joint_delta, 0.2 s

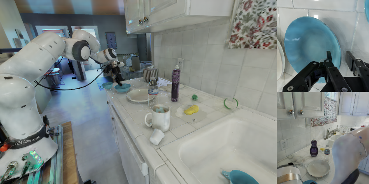R joints 30 54 17 -59 -33 87 52, 578 356 37, -4 -50 -86, 2 86 -50, 32. Camera 217 -602 377, 46 80 -38, 85 -52 -7

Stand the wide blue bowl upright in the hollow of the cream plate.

R491481501457497535521500
